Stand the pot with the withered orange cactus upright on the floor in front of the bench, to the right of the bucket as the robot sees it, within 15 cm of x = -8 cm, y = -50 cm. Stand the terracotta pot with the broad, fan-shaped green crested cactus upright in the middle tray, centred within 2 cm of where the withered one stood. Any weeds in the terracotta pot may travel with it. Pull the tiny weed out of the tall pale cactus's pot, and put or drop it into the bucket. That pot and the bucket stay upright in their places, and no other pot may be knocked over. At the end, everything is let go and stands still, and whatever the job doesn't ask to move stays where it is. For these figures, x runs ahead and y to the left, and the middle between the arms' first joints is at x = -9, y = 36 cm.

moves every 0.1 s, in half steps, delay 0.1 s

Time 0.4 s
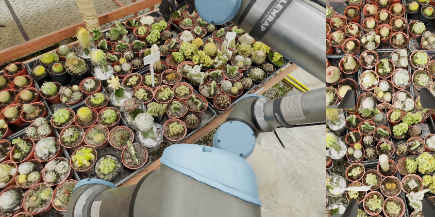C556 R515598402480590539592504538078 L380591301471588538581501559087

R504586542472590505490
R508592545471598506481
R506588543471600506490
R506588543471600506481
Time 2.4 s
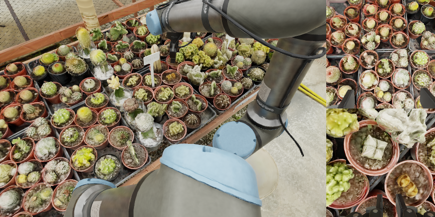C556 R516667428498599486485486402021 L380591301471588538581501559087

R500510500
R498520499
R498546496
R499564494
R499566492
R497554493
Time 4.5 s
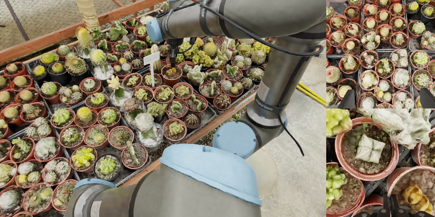C556 R516667426498599485484485402005 L380591301471588538581501559087

R500394500
R501422498
R500444500
R500476500
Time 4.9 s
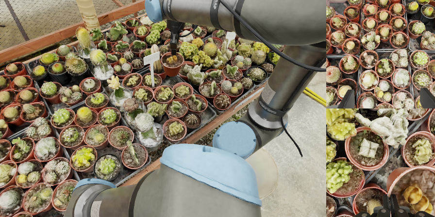C556 R517652426498599485484485402005 L380591301471588538581501559087

R499488502
hold
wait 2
R510486497
R521476495
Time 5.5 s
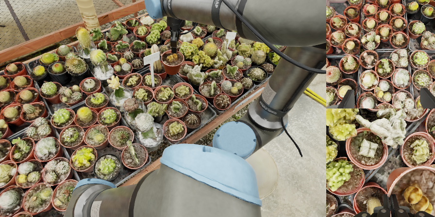C556 R517651426498599486484485402005 L380591301471588538581501559087

R558456484500504500495
R585444479500508500495
R631452463500522500495
R657474454500532500495
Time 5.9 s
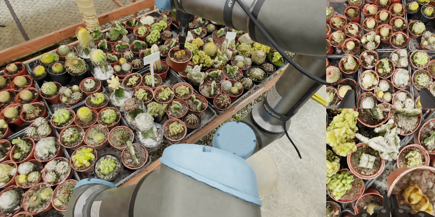C556 R530642423497599486480486403005 L380591301471588538581501559087

R677494446500542500495
R677498446500544500495
R676502445498544499495
R678502445497544500495
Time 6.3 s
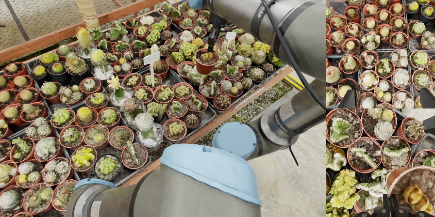C556 R562641413493599487455486412005 L380591301471588538581501559087

R677502446499544502495
R678502445499544502495
R676502445500544500495
R677504446498544499495
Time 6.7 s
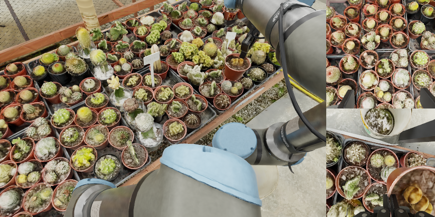C556 R594641404489599489433485427005 L380591301471588538581501559087

R677518451500544500495
R676530455500544500495
R671554459499544502495
R666570465499544502495
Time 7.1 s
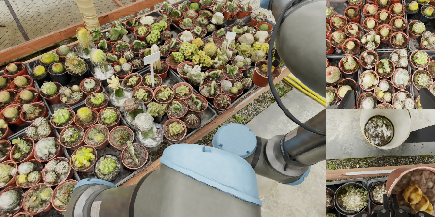C556 R625645395487599492415485449005 L380591301471588538581501559087

R654598472499544502495
R647610479500542500495
R630630486498540499495
R621640492498536499495
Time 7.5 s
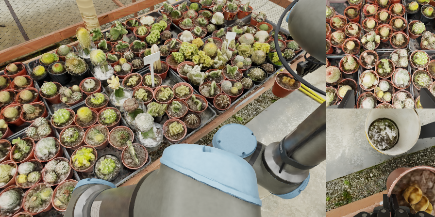C556 R652664391485599496405484473005 L380591301471588538581501559087

R610652497500534500495
R607652497500534500495
R604654498500534500495
R604654498499534502495
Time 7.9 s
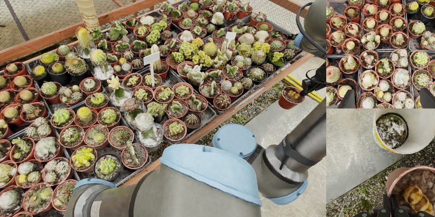C556 R671691391485599499401485493005 L380591301471588538581501559087

R597660498499532502495
R592664498499530502495
R577670498500528500495
R573674497500526500495
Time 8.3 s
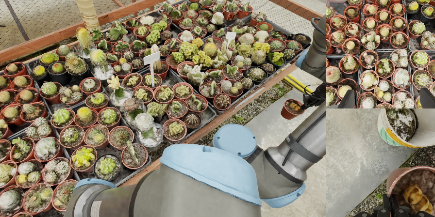C556 R689720391485599502402484512005 L380591301471588538581501559087

R556680498500524500495
R548682497499520502495
R534686497499518502495
R527686497500516500495
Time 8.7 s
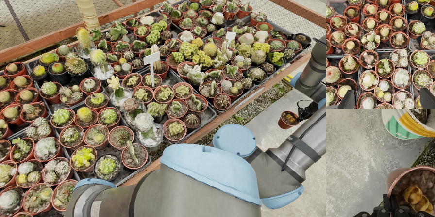C556 R698751391485599504404484525005 L380591301471588538581501559087

R515688496500514500495
R508688496500512500495
R501688496499510502495
R498688496500508500495
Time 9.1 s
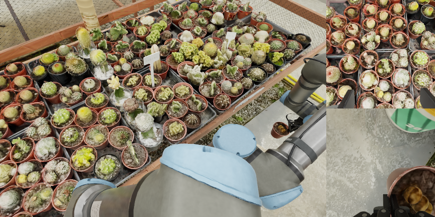C556 R700785391485599505407485532005 L380591301471588538581501559087

R497690498500508500495
R497690498500508500495
R495688497499510502495
R495684497499510502495
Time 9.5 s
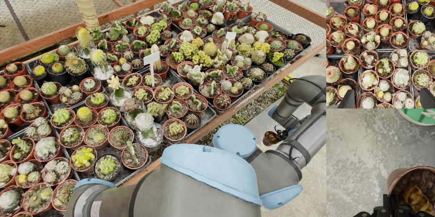C556 R701818391486599506408485537005 L380591301471588538581501559087

R495660494499508502495
R495636494
R495602494
R495590497
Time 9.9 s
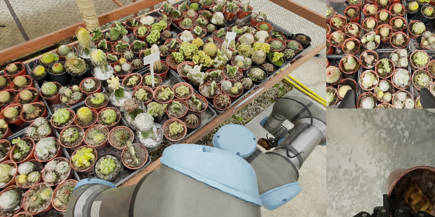C556 R701843391486599506410485540005 L380591301471588538581501559087

R493568495
R493556495
R493532495
R495516497
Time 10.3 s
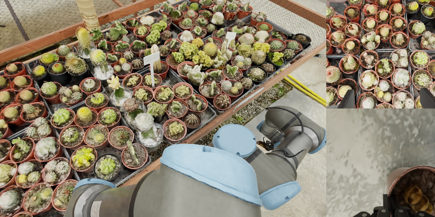C556 R700853391486599506410485540005 L380591301471588538581501559087

R495504497
R497504498
R497504498
R497504498
R497502498
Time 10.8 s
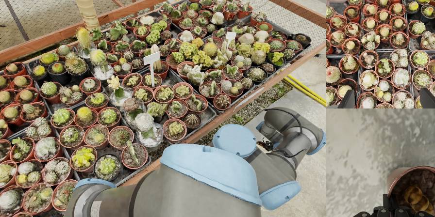C556 R700853391486599506410484540005 L380591301471588538581501559087

R497502498
hold
hold
R500502500
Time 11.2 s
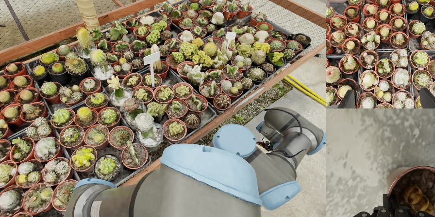C556 R700853390485599506410484540005 L380591301471588538581501559087

R500504500
R500506500
R502504501
R502504501
R502502501
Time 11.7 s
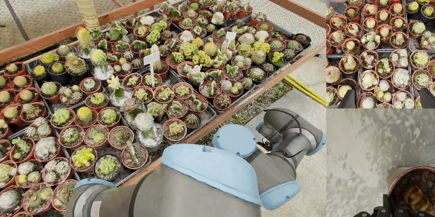C556 R700854390485599506410484540005 L380591301471588538581501559087

R500504500
R500504500
R500506500
R502506501
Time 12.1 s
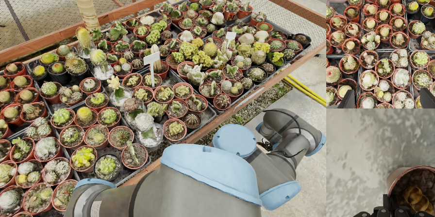C556 R700855390485599506410484540005 L380591301471588538581501559087

R502506501
R502504501
R500504500
hold
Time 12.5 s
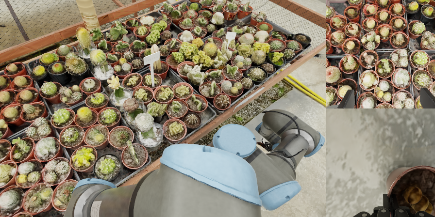C556 R700856390485599506410484540005 L380591301471588538581501559087

R500504500
R500500500
hold
hold
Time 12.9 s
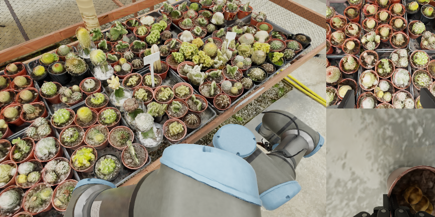C556 R699857390485599506410484540005 L380591301471588538581501559087

R503498502
R503498502500500500516
R503498502500500500516
R500500500500500500516
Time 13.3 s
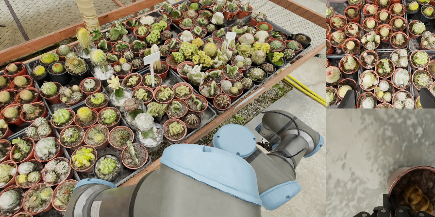C556 R700857390485599506410484540015 L380591301471588538581501559087

R500500500500500500505
hold
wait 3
R500484500
R500468500
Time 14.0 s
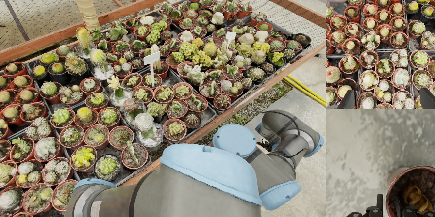C556 R700856390485599506410484540021 L380591301471588538581501559087

R502420501
R503388502
R503342502
R505324503
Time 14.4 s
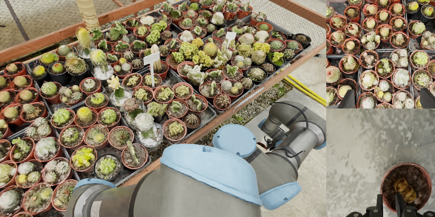C556 R699839390485599506410484540021 L380591301471588538581501559087

R503306502
R505306503
R503308502
R503308502
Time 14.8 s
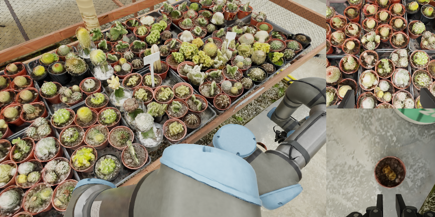C556 R700804390485599506410484540021 L380591301471588538581501559087

R500310500
R500308500
R494310501501498498500
R489308502
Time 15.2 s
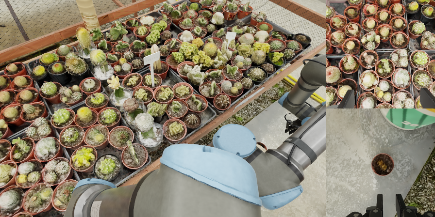C556 R699770390485599506410484540021 L380591301471588538581501559087

R473312503502492497500
R463312503504490498500
R446318504505484496500
R439320503506484495500
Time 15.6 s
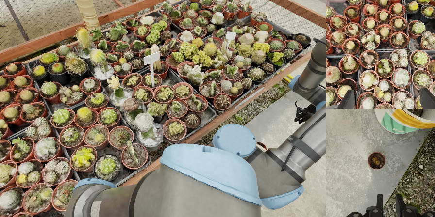C556 R694737390486599507408485535021 L380591301471588538581501559087

R421328505507480493500
R414330503507478493500
R397338503507474493500
R392344504509472491500
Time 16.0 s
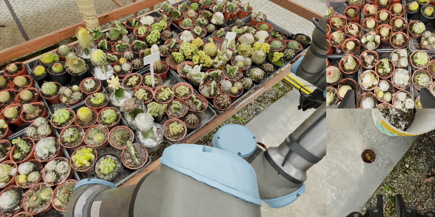C556 R679706391489599510403488522021 L380591301471588538581501559087

R383350506509470491500
R383352506510470492500
R379352505510468492500
R377356504511468491500
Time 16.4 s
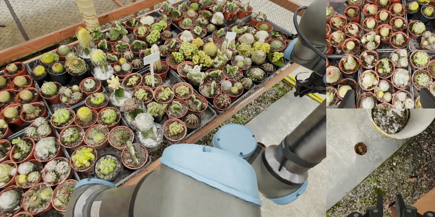C556 R658679392492599514400492503021 L380591301471588538581501559087

R367366512510466492500
R358376515510464492500
R342400523511460495500
R334416527510458497500
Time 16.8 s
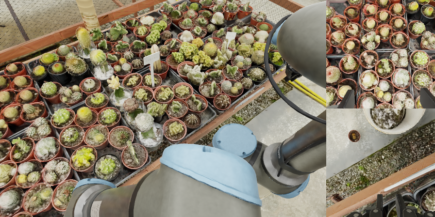C556 R632656394493598519402497480021 L380591301471588538581501559087

R324446538509456501500
R319462541509454501500
R316492546509454504500
R316506549508454506500
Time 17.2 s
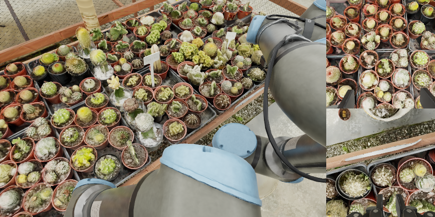C556 R600648401487597522412498453021 L380591301471588538581501559087

R318518553508454506500
R318520553507454505500
R318522553507454505500
R316524554505454506500
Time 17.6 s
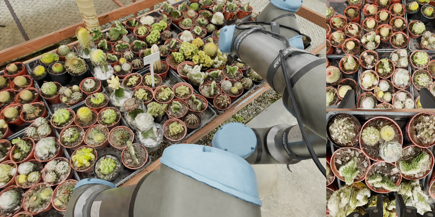C556 R568652411477595521428498430021 L380591301471588538581501559087

R317524552505454506500
R317524552505454506500
R322534555507460505500
R326550556507464505500
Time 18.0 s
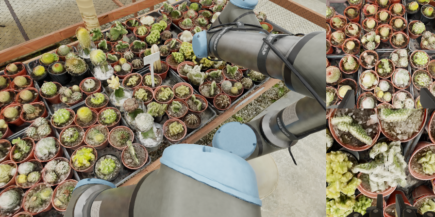C556 R535656420468593517451499413021 L380591301471588538581501559087

R353568548503478502500
R378576544502488501500
R423562529
R446544521
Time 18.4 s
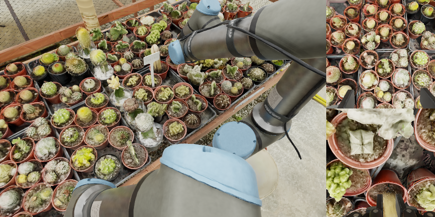C556 R512669428466593515460500408021 L380591301471588538581501559087

R480518508
R489508505
hold
hold
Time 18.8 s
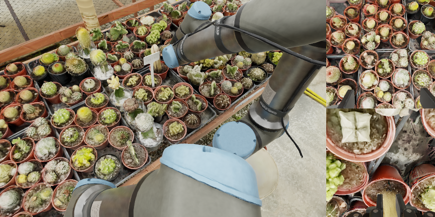C556 R509671429466593515460500408021 L380591301471588538581501559087

R497506500500504500500
R494512501500508500500
R490530500500518500500
R486544500500524500500
R482552502500520500500
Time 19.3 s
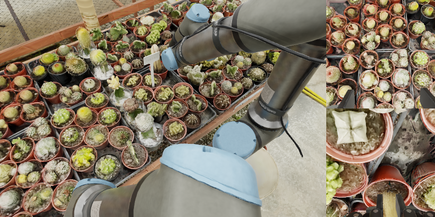C556 R508675430467593518451500413021 L380591301471588538581501559087

R482548505500510500500
R487538505
R492528504
R494518501
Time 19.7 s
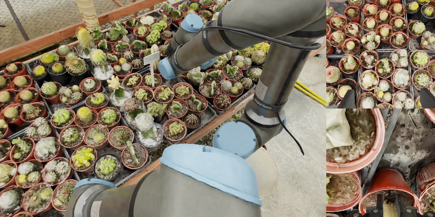C556 R505682431468593520448500415021 L380591301471588538581501559087

R496514502
R497510500500500500479
R498506499498500499479
R498502499500500500481
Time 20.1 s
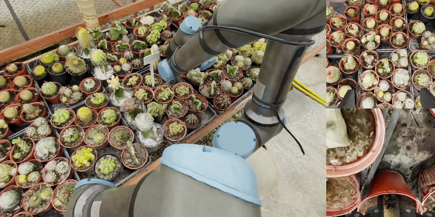C556 R505683431468593520448500415006 L380591301471588538581501559087

R498502499498500499494
R500502500500500500494
R500502500500500500494
R501492498
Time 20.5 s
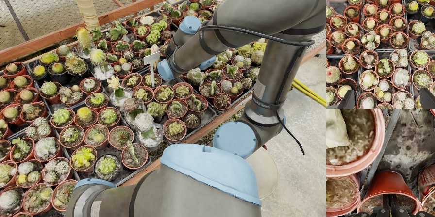C556 R505683431468593520447500415006 L380591301471588538581501559087

R502482497
R506462495
R512450494
R520434489
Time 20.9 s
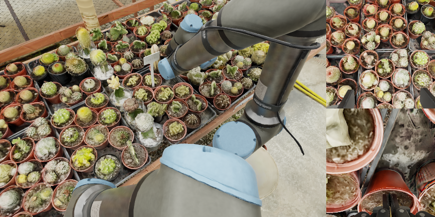C556 R506678430468593520448500415006 L380591301471588538581501559087

R528428485
R525440486
R519458491
R510482497
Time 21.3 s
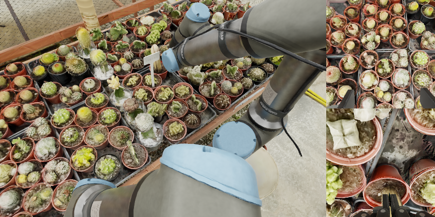C556 R510668427468593520448500415006 L380591301471588538581501559087

R504490501
R500496503
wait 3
R508486496
R516474492
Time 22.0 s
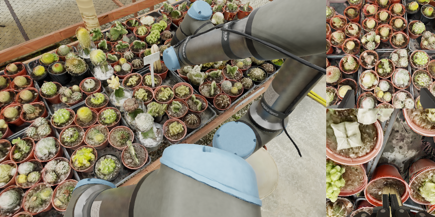C556 R511667427468593520448500415006 L380591301471588538581501559087

R542442478500502500494
R562420471
R604420460498516496494
R628440458495526494494
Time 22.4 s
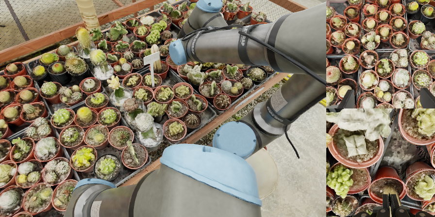C556 R521655423469593520446500416006 L380591301471588538581501559087

R653468453491540491494
R657482454490542490494
R660492454489546488494
R660492454489546488494
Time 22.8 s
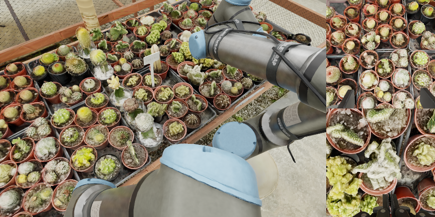C556 R549650414480596521426500433006 L380591301471588538581501559087

R660494454491546489494
R661496452490546490494
R656502446490546490494
R653508439489546492494
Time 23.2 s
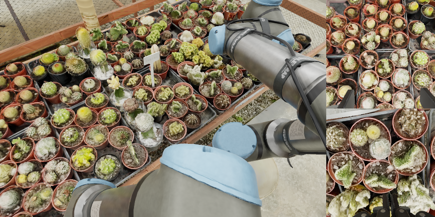C556 R577649406493598518410501456006 L380591301471588538581501559087

R646518429489544495494
R644530420488542496494
R632544410487538498494
R625554402486538500494
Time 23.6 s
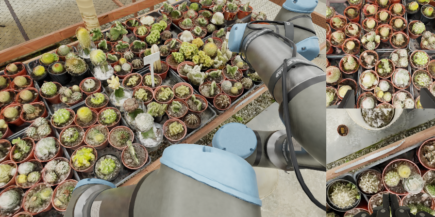C556 R603653392500599513402502482006 L380591301471588538581501559087

R609562398486534502494
R597566400488532504494
R568556421489522505494
R548546439492516504494
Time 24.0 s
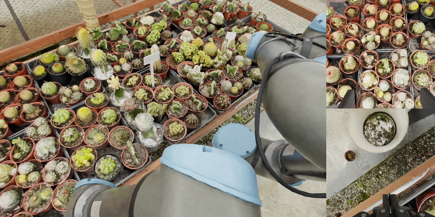C556 R621664375500600505400500502006 L380591301471588538581501559087

R533538453495512504494
R536540449495512504494
R543564432494514505494
R553586415491514506494
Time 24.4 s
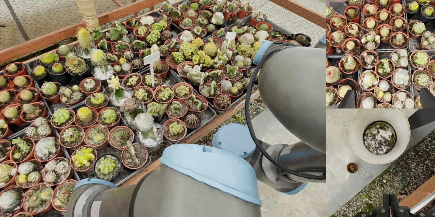C556 R628671366497600502400497509006 L380591301471588538581501559087

R550616405490514508494
R542626410491510509494
R525642420493502510494
R513648429494496508494
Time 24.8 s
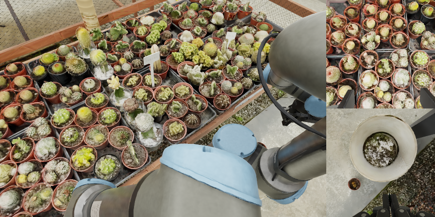C556 R636693350492600497402493516006 L380591301471588538581501559087

R495656445494488508494
R485658455497486508494
R474662464499482509494
R471660468500480507494
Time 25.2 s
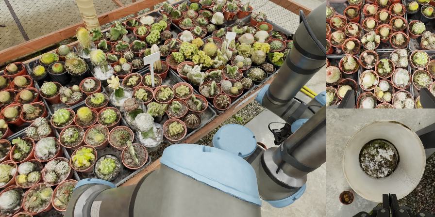C556 R635721341488599494401489508006 L380591301471588538581501559087

R470648469498480506494
R474636472498482506494
R481596479499488504494
R486566488499490504494
